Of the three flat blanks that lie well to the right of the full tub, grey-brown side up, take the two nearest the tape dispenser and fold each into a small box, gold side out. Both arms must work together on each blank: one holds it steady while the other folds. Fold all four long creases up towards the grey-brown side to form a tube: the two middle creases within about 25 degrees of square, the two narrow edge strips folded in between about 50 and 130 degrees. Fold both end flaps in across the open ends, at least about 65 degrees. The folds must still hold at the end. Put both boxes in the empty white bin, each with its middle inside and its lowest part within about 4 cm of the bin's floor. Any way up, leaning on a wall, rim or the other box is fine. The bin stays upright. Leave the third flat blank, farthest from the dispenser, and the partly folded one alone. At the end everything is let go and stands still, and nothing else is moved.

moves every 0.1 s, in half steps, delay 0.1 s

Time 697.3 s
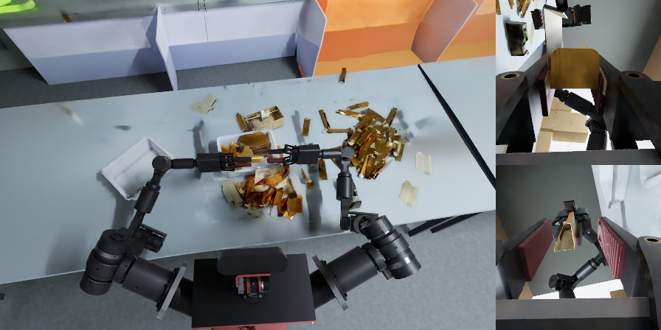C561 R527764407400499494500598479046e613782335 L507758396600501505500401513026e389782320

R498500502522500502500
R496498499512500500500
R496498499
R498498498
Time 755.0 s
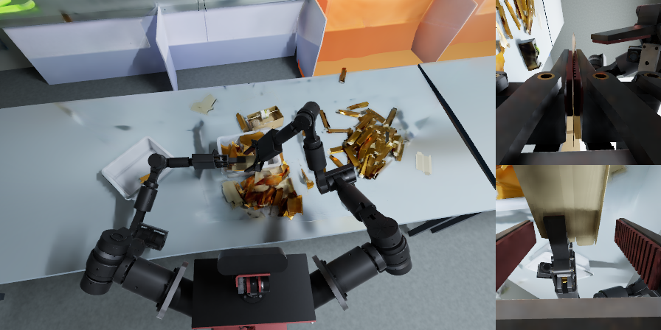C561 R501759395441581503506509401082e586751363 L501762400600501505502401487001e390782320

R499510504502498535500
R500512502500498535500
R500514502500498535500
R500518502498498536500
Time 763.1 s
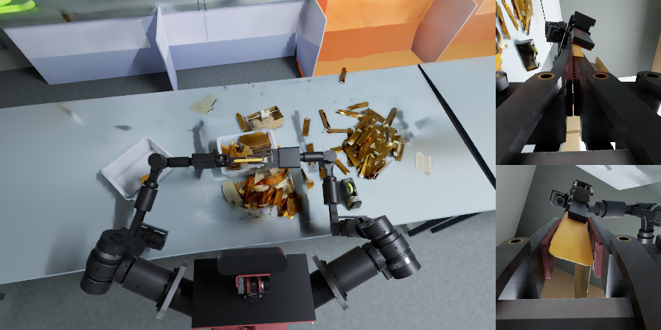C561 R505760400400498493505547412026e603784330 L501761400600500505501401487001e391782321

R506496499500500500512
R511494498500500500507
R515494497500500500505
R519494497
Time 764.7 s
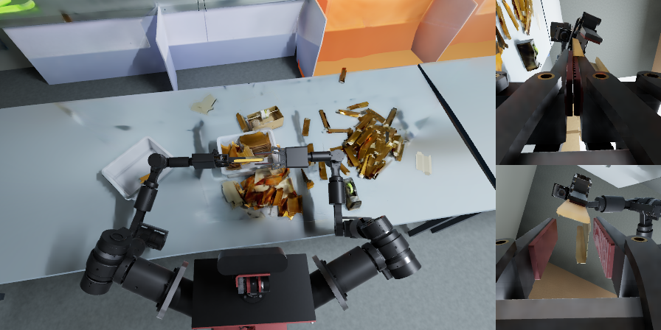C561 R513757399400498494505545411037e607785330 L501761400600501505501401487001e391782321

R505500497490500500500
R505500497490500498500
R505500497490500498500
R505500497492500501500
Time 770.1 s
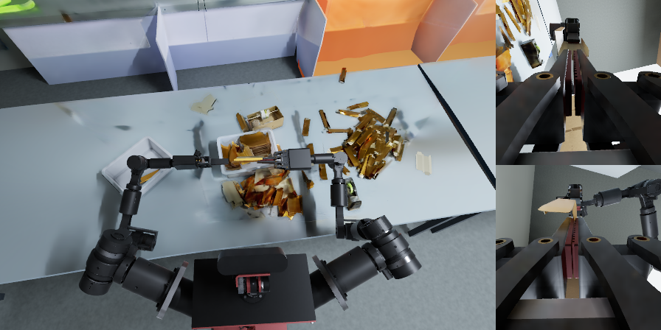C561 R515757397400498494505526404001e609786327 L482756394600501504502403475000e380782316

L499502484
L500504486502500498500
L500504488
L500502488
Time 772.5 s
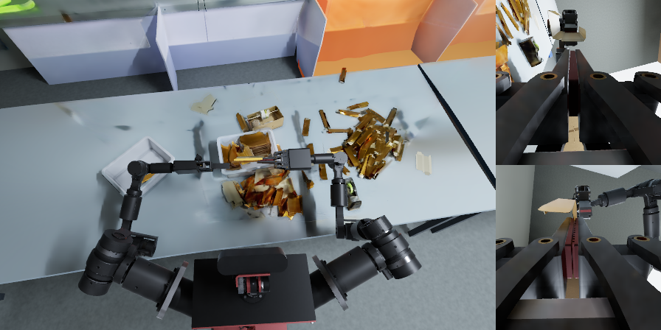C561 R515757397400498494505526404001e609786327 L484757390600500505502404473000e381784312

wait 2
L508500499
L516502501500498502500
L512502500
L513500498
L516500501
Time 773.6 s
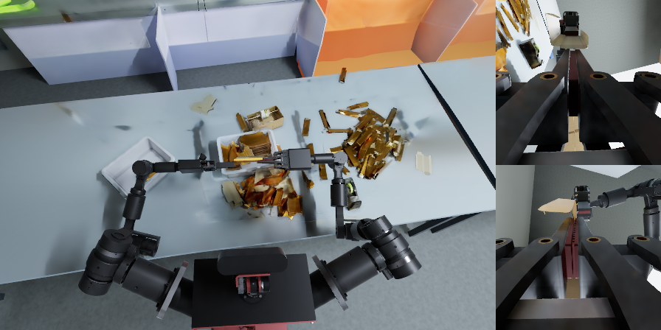C561 R515757397400498494505526404001e609786327 L489757392600501505502404474000e383784313

L506496513
L508496512
L513496508
L515498507
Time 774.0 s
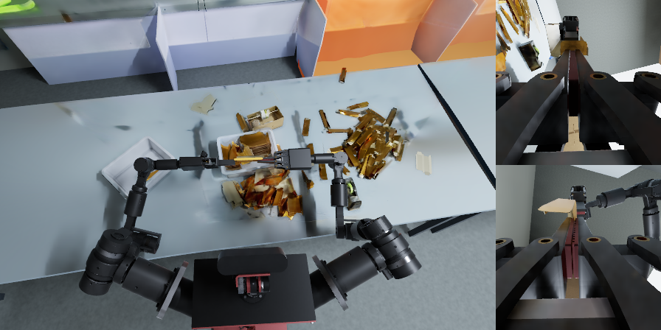C561 R516757397400498494505526404001e609786327 L491756394600501505502404473000e384783316

L515500505
L516500501
L502500498
L489500496
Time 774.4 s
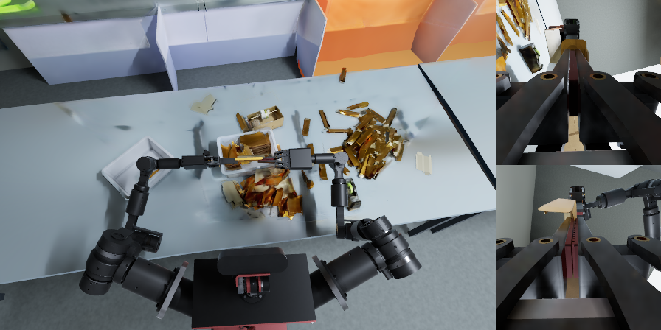C561 R516757397400498495505526403001e609786327 L492756396600501506503404473000e385783317

L485500495
L484500497
L484502497
L482502497
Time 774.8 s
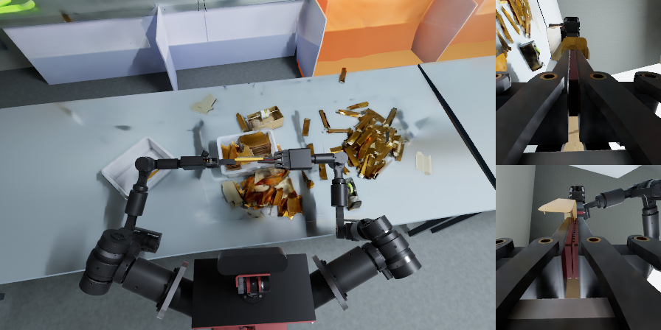C561 R516757397400498494505526403001e609786327 L490757394600502505503404474000e384783316

L480500497
L484500497
L487502492500500500514
L488502486500500500511
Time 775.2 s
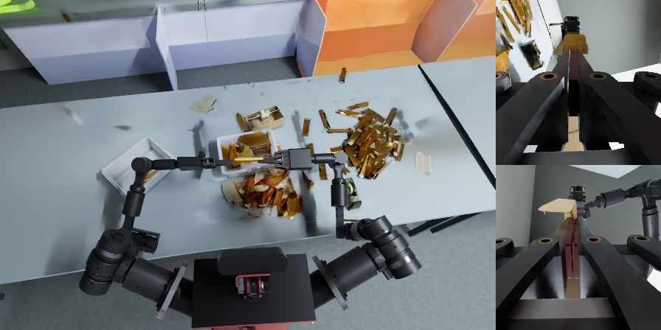C561 R516757397400498494505526403001e609786327 L487757393600501505503404474005e382783314

L492502486500500500511
L497502485500500500521
L501502482500500500520
L501502480500500500515
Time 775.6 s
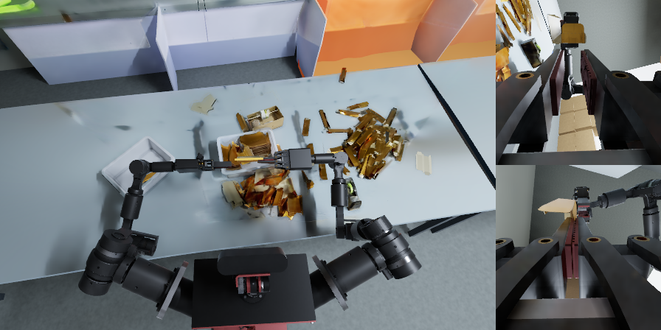C561 R516757397400498494505526403001e609786327 L486757390600501505503404473028e381784312

L500502486
L509502495498500500513
L516500499498500500513
L518500499500500500509
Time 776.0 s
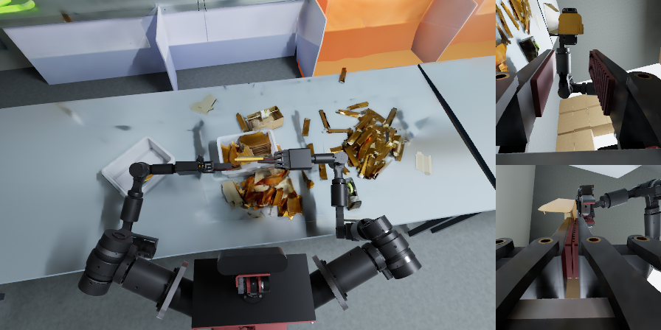C561 R516757397400498494505526403001e609786327 L487757389600501505503403474039e381785310

L520500500
L520500500
L518500499
L518500499
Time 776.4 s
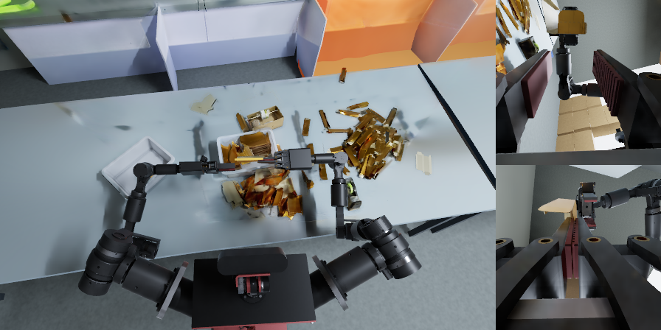C561 R516757397400498494505526403001e609786327 L491757389600501506503403474040e383785311

L520500500
L516500499
L516498499500500500509
L518500501500500500508
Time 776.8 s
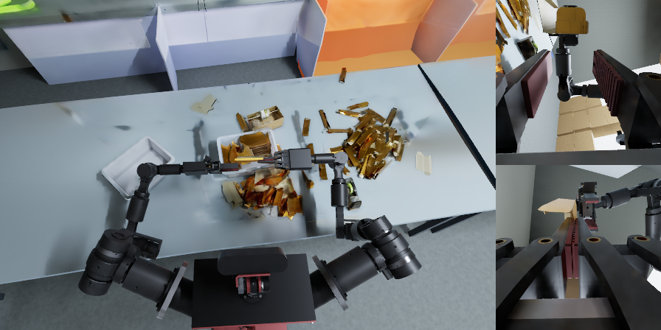C561 R516757397400498494505526403001e609786327 L495757389600501506503403474044e386785311

L518500501500500500506
L518500501
L520500501
L518498501
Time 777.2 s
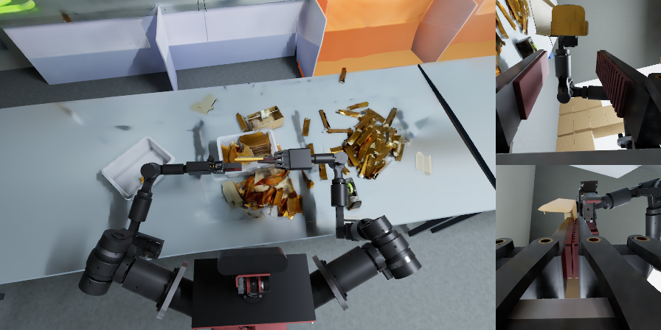C561 R516757397400498494505526403001e609786327 L499757389600501506503404474046e387785312

L516498501
L516500501
L514500500e493496507
L508500499e489496506
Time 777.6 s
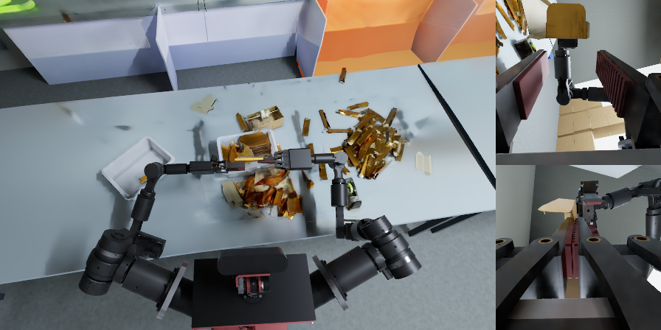C561 R516757397400498494505526403001e609786327 L502757389600501506503404474046e388785313

L506502501
L508502503
L510500504
L510498502
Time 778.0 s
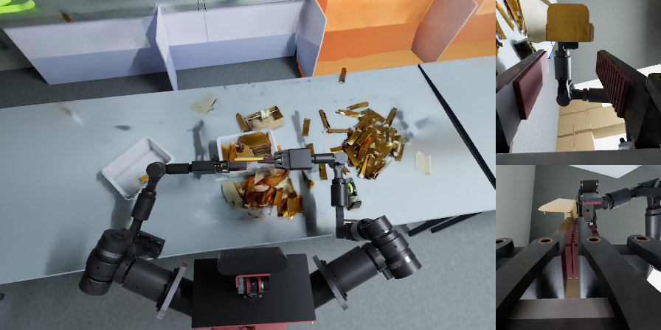C561 R516757397400498494505526403001e609786327 L503757390600501506503403474046e388785314

L508498501
L506500501
L506500501
L506500503e489496506
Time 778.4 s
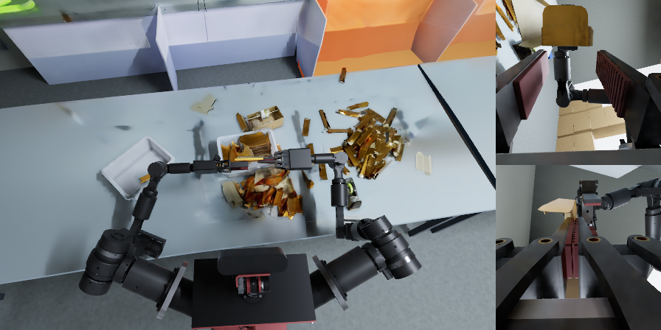C561 R516757397400498494505526403001e609786327 L505757390600501506503404474046e388784314

L504500503e489494506
L504502501
L504500501
L504500501
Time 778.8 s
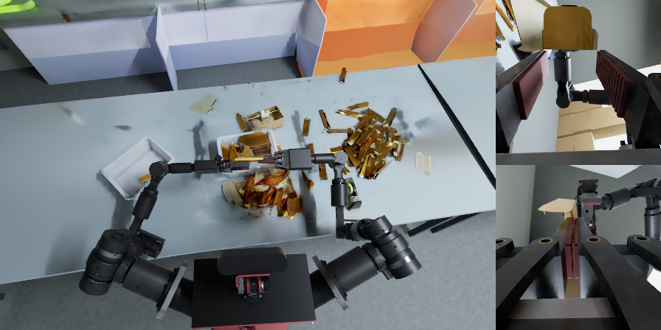C561 R516757397400498494505526403001e609786327 L506757390600501506503403474046e388784315

L504500501
L506500503
L506500503
L504500501
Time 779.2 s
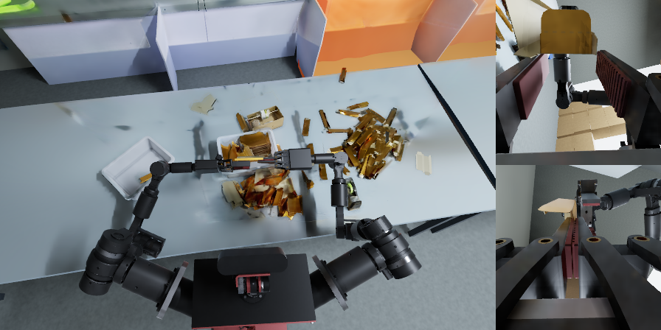C561 R516757397400498494505526403001e609786327 L507757391600501506503403474046e388784316

L504500501
L504500501
hold
Le491496505
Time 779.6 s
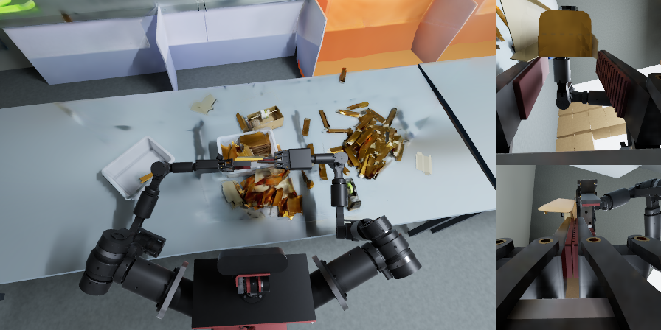C561 R516757397400498494505526403001e609786327 L507757391600501506503403474046e388784316

Le489496504
hold
hold
hold
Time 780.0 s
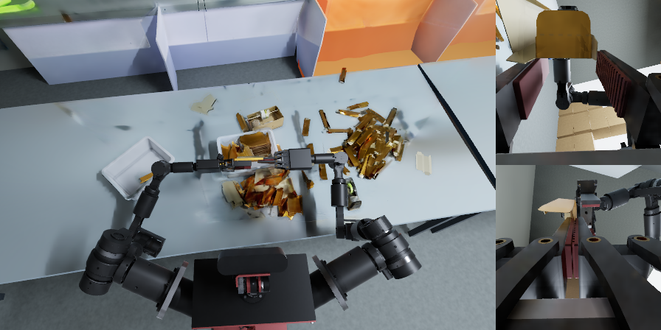C561 R516757397400498494505526403001e609786327 L508757391600501506503403474046e388783317

L501500504
L503498507
L505498507
L505498505
L501498504502500498500
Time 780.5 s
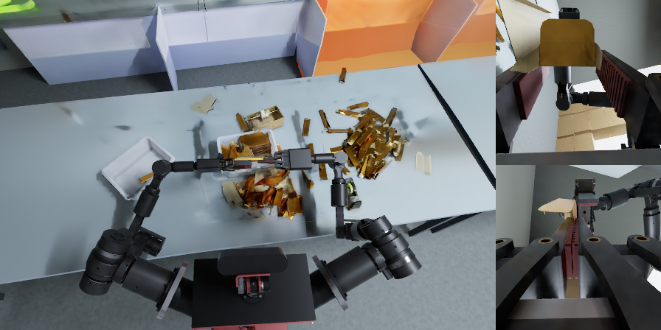C561 R516757397400498494505526403001e609786327 L508757392600501506503403474046e388783317

L501498506
L501498506
L501498504
L499498504
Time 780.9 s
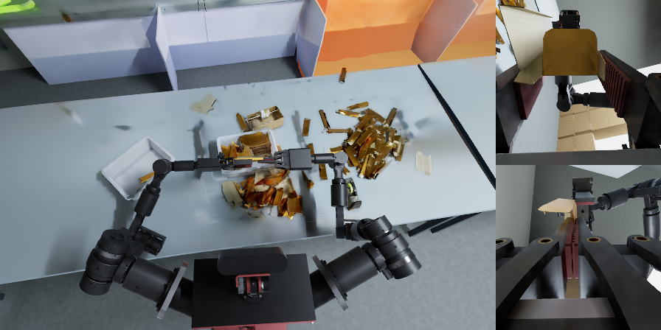C561 R516757397400498494505526403001e609786327 L509757393600501506503404473046e389783318

L499498504
L499498504
L501498504
L501498506
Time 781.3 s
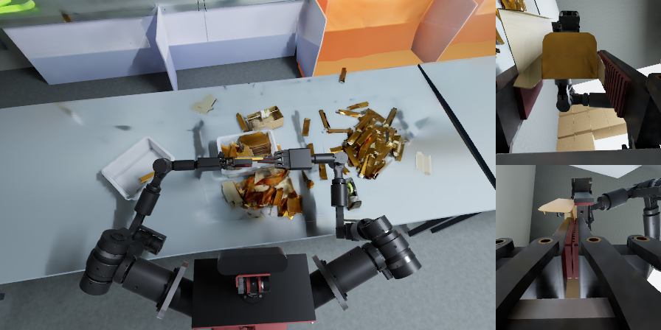C561 R516757397400498494505526403001e609786327 L509756394600501505502404473046e389782319

L499496506
L499498506
L499498506
L499498504
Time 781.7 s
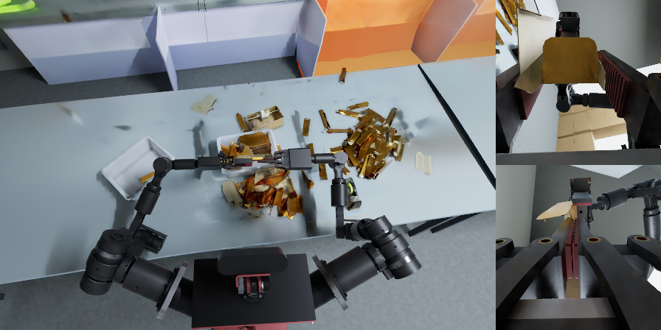C561 R516757397400498495505526403001e609786327 L509756394600501505502404473046e389782320

hold
hold
hold
hold
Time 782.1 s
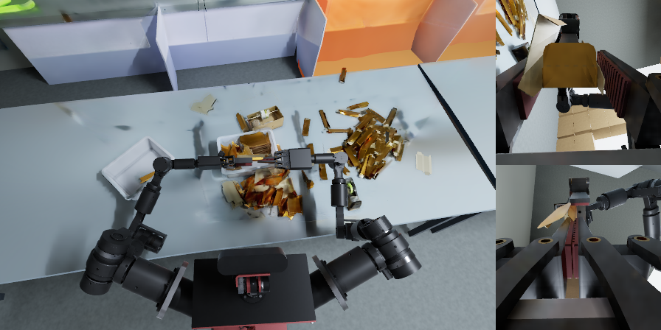C561 R516757397400498494505526403001e609786327 L509756395600501505502404473046e389782320

hold
hold
hold
L496502501500502502487
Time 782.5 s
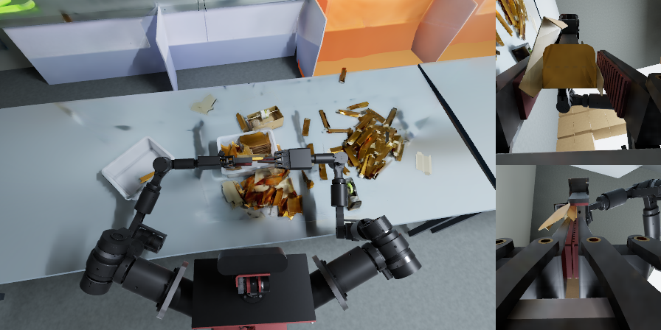C561 R516757397400498494505526403001e609786327 L509756395600501505502404473046e389782320

L491504503500502502487
L494500501500500500485
hold
L498500500500500500492
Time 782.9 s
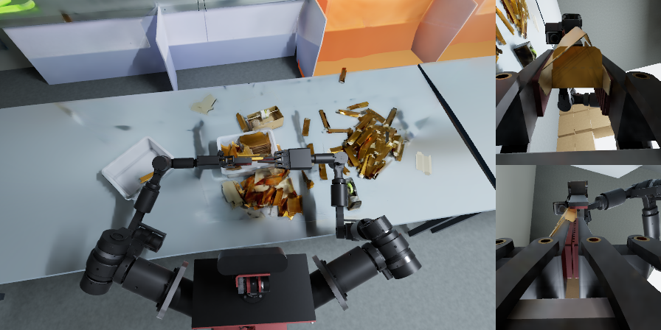C561 R516756397400497494505526404001e609786327 L508757395600502505503404474029e388781321

L498498500500500500493
L500500500500500500494
L500500500500500500495
R505500497500500500514 L500500500500500500495
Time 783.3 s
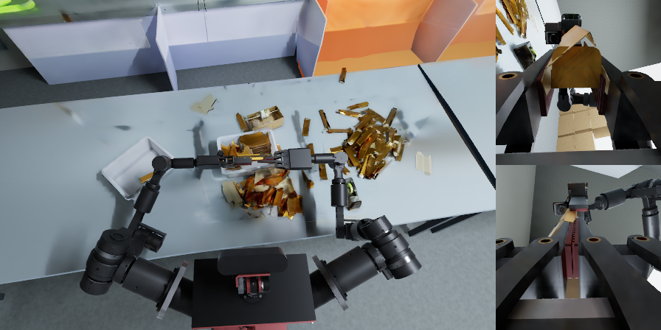C561 R516756397400498494505526404001e609786327 L508756395600502505503404474027e388781321

R507500493500500500507 L500500500500500500506
R515500495500500500506
R520502500
R524502500
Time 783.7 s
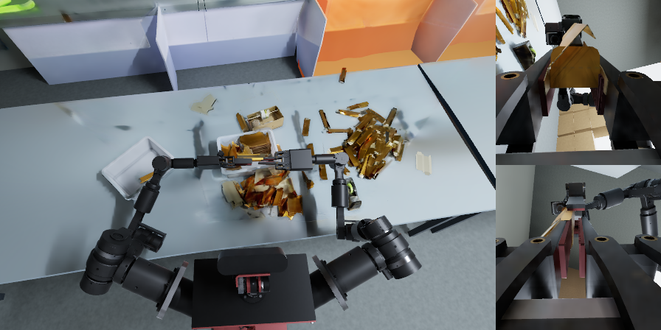C561 R518756396400498494505526404007e610786327 L508756394600501504502404474026e388781321

R526502501
R524502502
R524500502
R526500503
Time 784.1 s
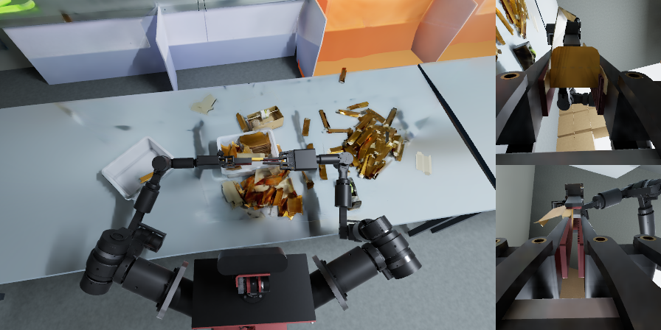C561 R523757396400498494505526404006e613786327 L508756395600501505503404474026e388781321

R528500505
R521500508506500501500
R517500509514500500500
R508500510526500501505
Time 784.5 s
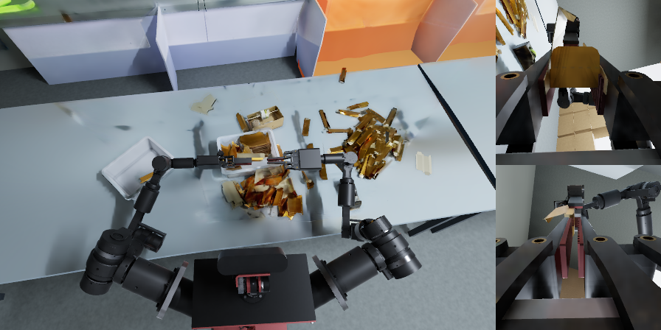C561 R527757397400498494505531405006e615786328 L508756395600501505503404474026e388781321

R502500511534502502505
R500500510534502504508
R500500510534500502506
R500500510534500502508
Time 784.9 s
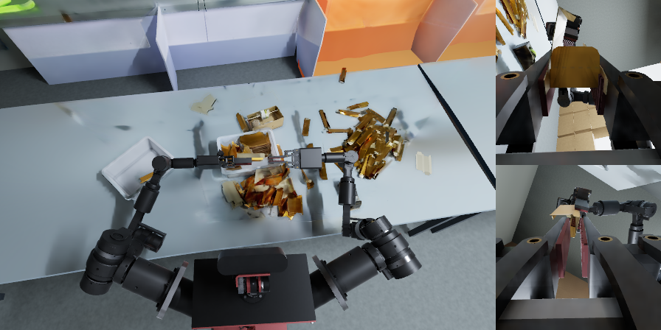C561 R528757399400498494504556417012e615785330 L508756395600501505503404474026e388781321

R500500512536500502506
R500502510534502502509
R500502510534502502507
R498502510536500502509
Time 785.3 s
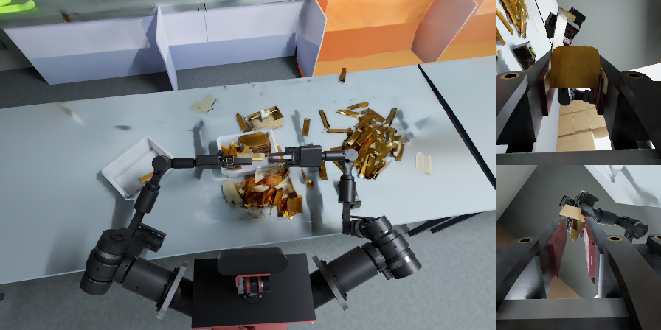C561 R528758402400498494502579439022e614784332 L508756395600501505503404474026e388781321

R498500510534500502506e488496512
R500500510534500502508
R500500512536502502506
R500500512534502502509
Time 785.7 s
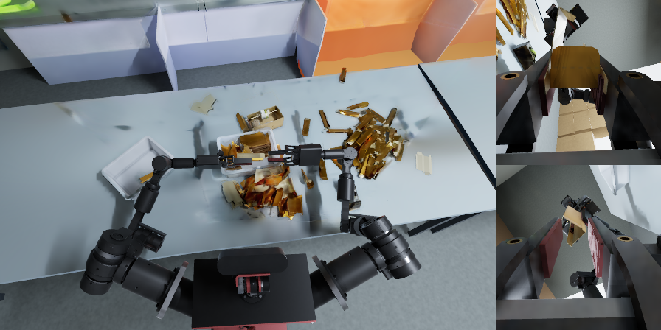C561 R527758403400498493501592460028e613783334 L508756395600501505503404474026e388781321

R500500510534500502507
R500500510536500502509
R500500510534500502506
R499500506518500501500
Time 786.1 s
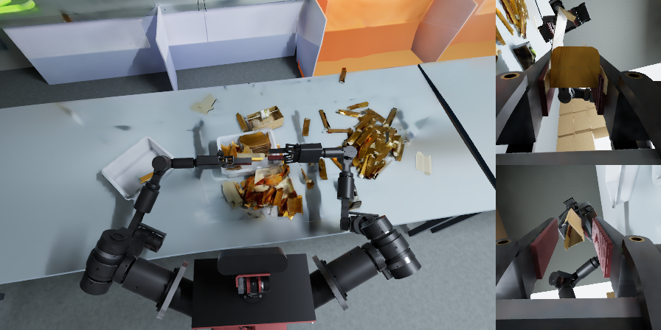C561 R528758406400498494499599487037e613783335 L508756395600501505503404474026e388781321

R499500506516502501506
R499502508526502503506
R499502506522500502505
R501500506518500501507
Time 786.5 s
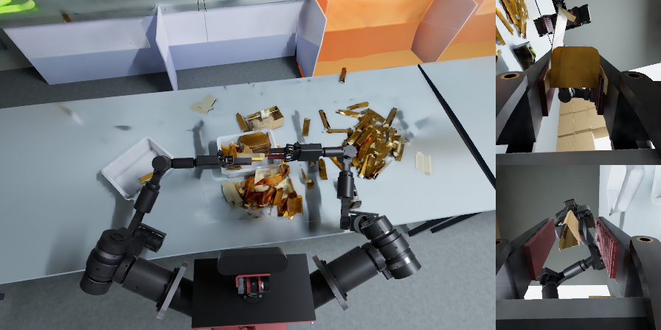C561 R528758407400498494498600504042e613782336 L508756395600501505503404474026e388781321

R501500506520500501506
R499500506520500501500
R499500504514500500500
R500498502516500501500
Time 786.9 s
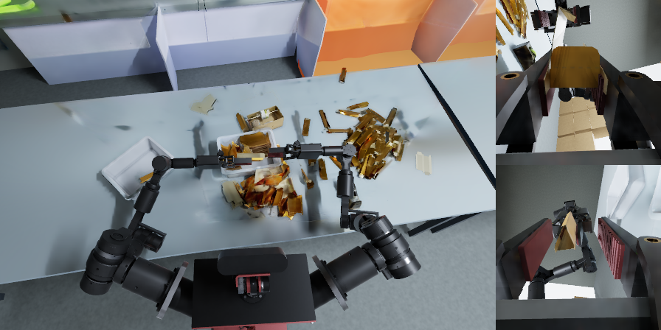C561 R528758408400498494497599516046e613782337 L508756395600501505503404474026e388781321

R498498502522500502500
R496498501512500502500
R496498499
R499496496
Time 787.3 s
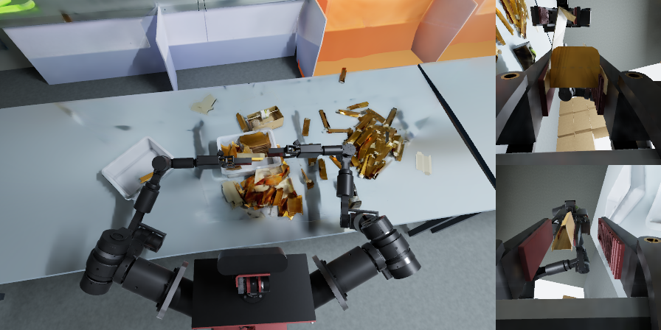C561 R527758408400498493496597526046e613781337 L508756395600501505503404474026e388781321

R499498496
R496498497
R497498495
R499498496
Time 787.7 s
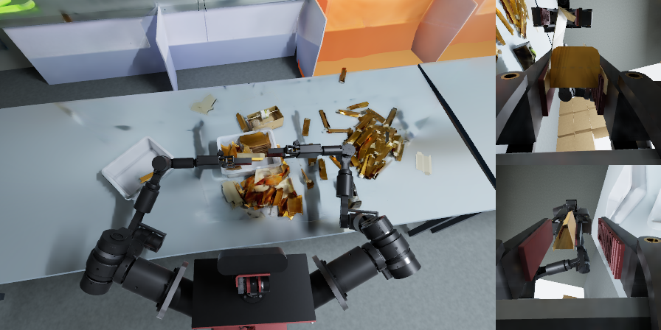C561 R527758407400498493496597526046e613782337 L508756395600501505503404474026e388781321

R498498498
hold
hold
hold
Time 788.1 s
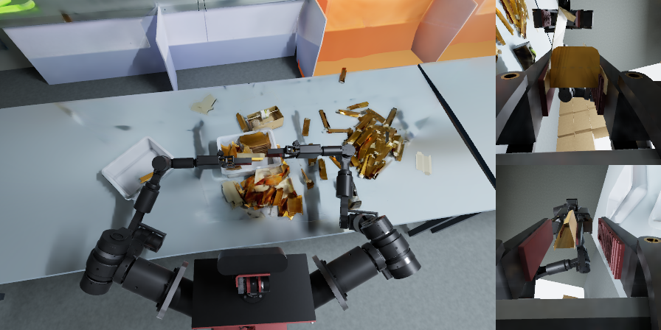C561 R526757407400498493496597526046e613782337 L508756395600501505503404474026e388781321

hold
R502506502500502500487
R503514505500502500487
R503518507500500500491
R503516507
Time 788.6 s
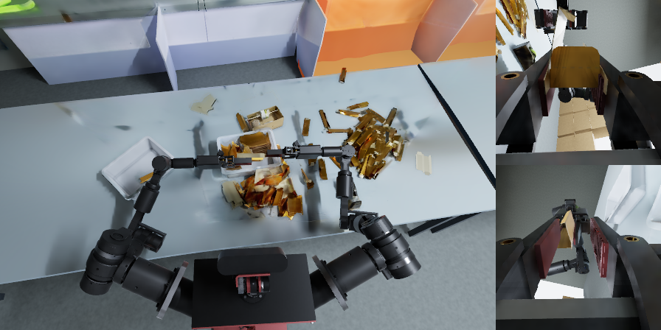C561 R527760408400498494496597526031e613782336 L508756395600501505503404474026e388781321

R501514504500500500486
R501516506500500500485
R503518507500500498489
R503514505
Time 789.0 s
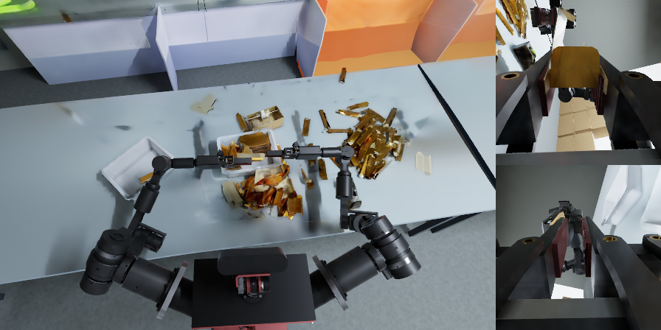C561 R527763409400498495497597526014e613782336 L508756395600501505503404474026e388781321

R493506503
R484502499
R480500499
R480500499
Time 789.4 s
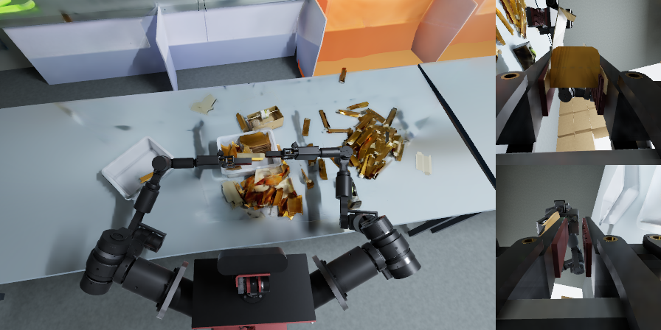C561 R525764409400499494497597525014e612782337 L508756395600501505503404474026e388781321

R480498499
R482498499
R482498499
R480500499
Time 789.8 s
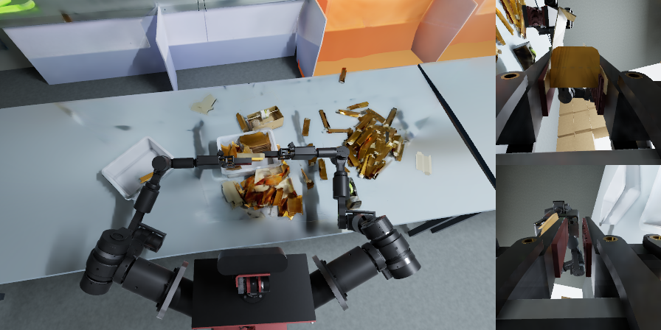C561 R521764409400499494497597526014e610782336 L508756395600501505503404474026e388781321

R480498499
R482494499
R482494497
R488496498
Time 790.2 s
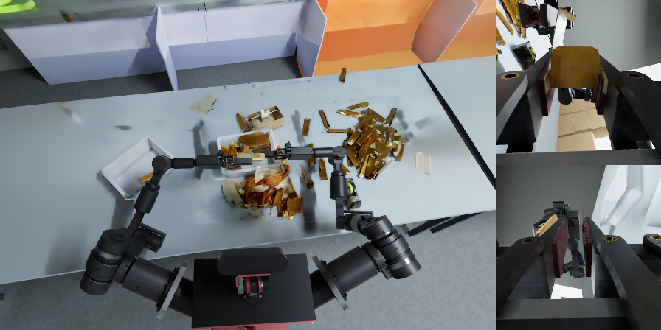C561 R517763409400499494497597526014e608782336 L508756395600501505503404474026e388781321

R492490497
R493484495
R493482495
R497484493
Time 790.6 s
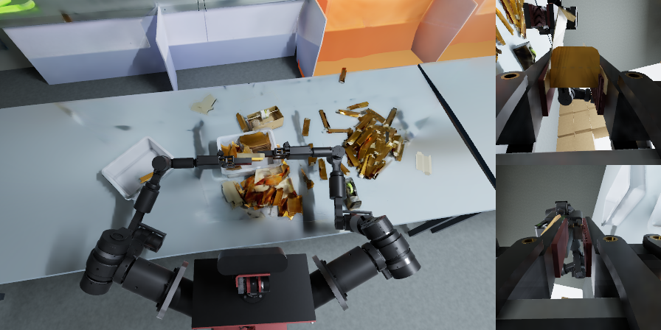C561 R516761408400499494497597526014e607782336 L508756395600501505503404474026e388781321

R499484492
R499486494
R499488492
R500488488
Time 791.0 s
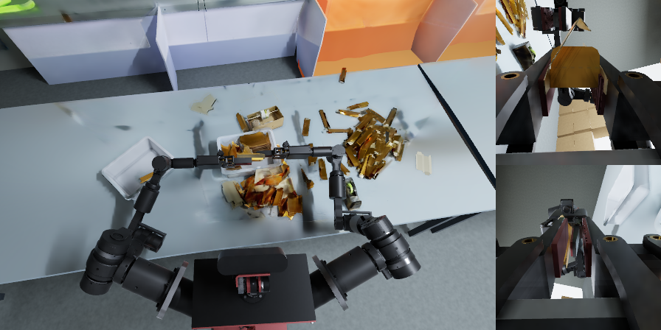C561 R515758406400499494497597526014e607782335 L508756395600501504502404474026e388781321

R501490492
R501490492
R502488488
R502490490
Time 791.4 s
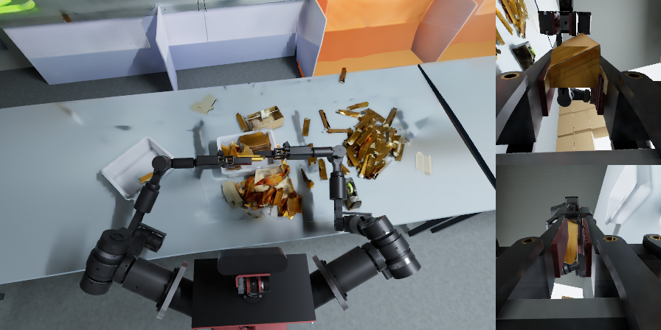C561 R515756404400499494497597526014e607783334 L508756395600501504502404474026e388781321

R500494490
R500496486
R501500484
R501504484
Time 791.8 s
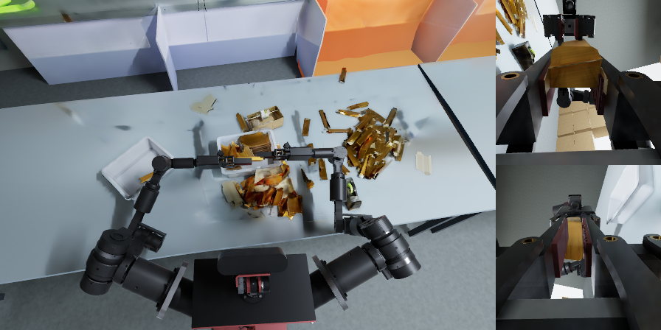C561 R515755402400499495497596526014e607784333 L508756395600501504502404473026e388781321

R505504495
R507502507
R506500509
R506500509
